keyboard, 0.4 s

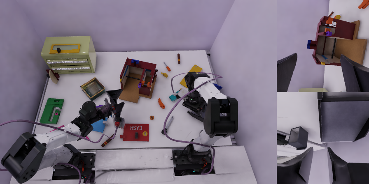R 352 866 385, 25 95 -17, 61 -2 79, 29. L -75 769 419, 86 9 50, 7 95 -30, 87. Camera 958, 1 86 51, 100 -1 0

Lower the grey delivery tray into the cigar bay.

R> x1
